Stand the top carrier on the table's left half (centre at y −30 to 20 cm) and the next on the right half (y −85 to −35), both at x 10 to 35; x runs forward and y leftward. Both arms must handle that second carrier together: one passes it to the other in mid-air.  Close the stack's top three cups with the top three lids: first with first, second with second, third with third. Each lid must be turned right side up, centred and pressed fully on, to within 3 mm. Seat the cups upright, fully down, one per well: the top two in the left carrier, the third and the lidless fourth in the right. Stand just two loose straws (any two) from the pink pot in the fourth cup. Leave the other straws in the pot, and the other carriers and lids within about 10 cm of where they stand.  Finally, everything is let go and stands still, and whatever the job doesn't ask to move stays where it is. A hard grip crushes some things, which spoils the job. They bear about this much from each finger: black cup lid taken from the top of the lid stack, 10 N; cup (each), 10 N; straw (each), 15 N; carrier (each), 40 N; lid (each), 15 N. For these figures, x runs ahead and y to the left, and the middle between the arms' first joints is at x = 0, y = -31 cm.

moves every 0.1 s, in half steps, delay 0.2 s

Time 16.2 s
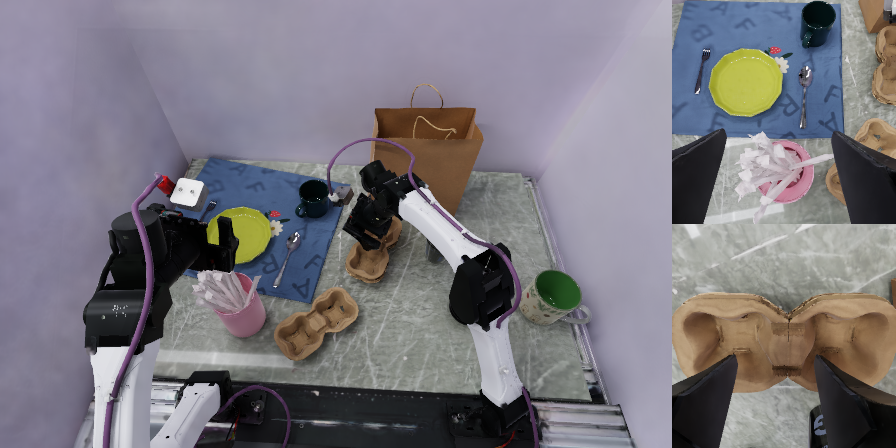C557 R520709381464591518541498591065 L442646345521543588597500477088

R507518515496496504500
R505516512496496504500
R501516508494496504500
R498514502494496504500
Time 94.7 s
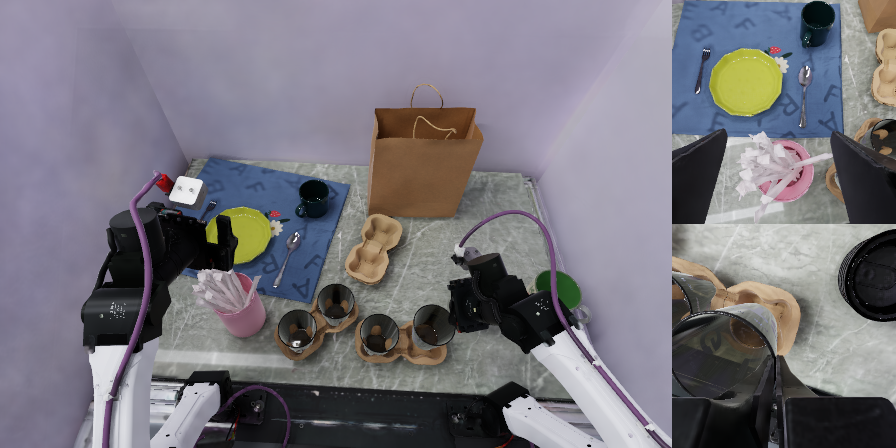C557 R560693320477586546597514521004 L442645345521544587597499476086

hold
R500514502500500502500
R498526506504500502500
R500538504
R500536504
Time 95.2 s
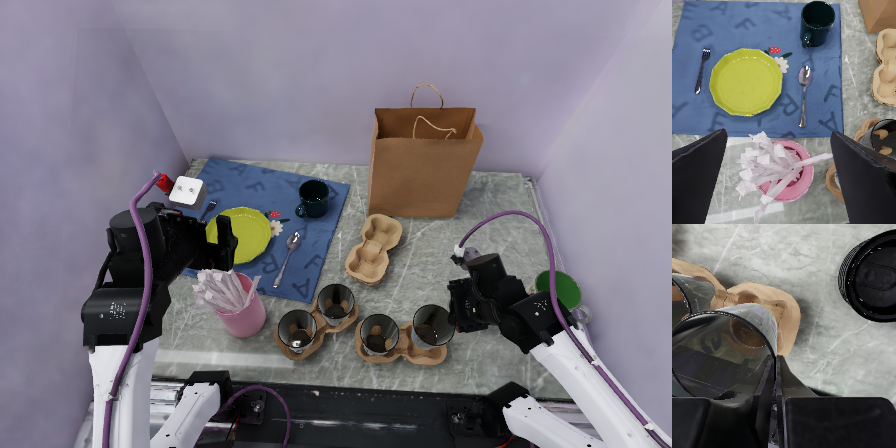C557 R560696320478586545597514521004 L442645345521544587597499476086

R500526506506500504500
R501522508506500504500
R500522504
R502524500502498502500
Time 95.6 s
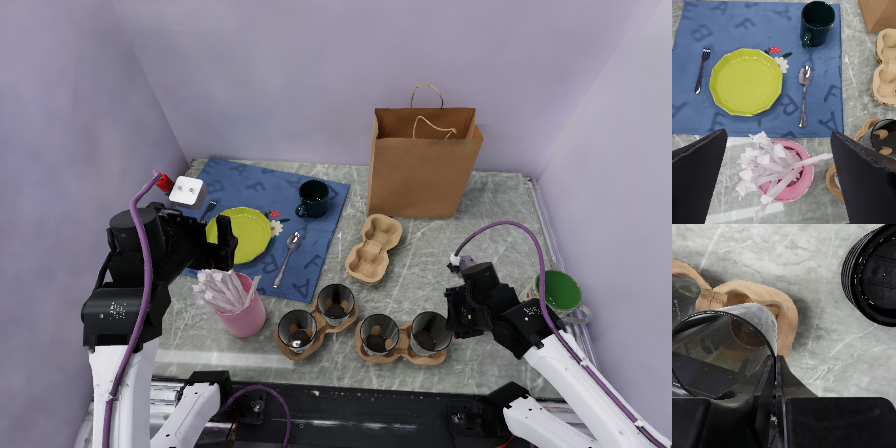C557 R560702319478587544597514521004 L442645345521544587597499476086

R502514500
hold
R498494504
R498494504
